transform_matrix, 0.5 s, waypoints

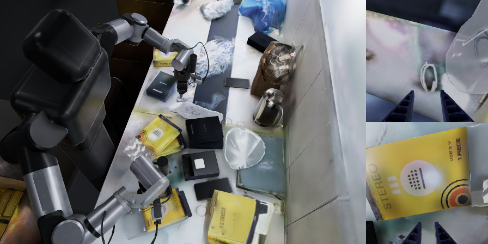R 321 -198 138, 0 0 -100, -93 -36 0, 17. L 286 424 40, 0 0 -100, 27 -96 0, 34. Camera 491 -474 1159, -11 54 -84, 98 21 0
right matrix: 0.360 -0.933 -0.004 0.321 -0.933 -0.360 0.001 -0.198 -0.002 0.004 -1.000 0.138; gripper: 0.017
left matrix: 0.964 0.267 -0.002 0.286 0.267 -0.964 -0.003 0.424 -0.002 0.003 -1.000 0.040; gripper: 0.034

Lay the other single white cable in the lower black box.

right matrix: 0.360 -0.933 -0.002 0.321 -0.933 -0.360 0.001 -0.198 -0.001 0.002 -1.000 0.138; gripper: 0.018
left matrix: 0.964 0.264 0.000 0.286 0.264 -0.964 -0.005 0.424 -0.001 0.005 -1.000 0.013; gripper: 0.033
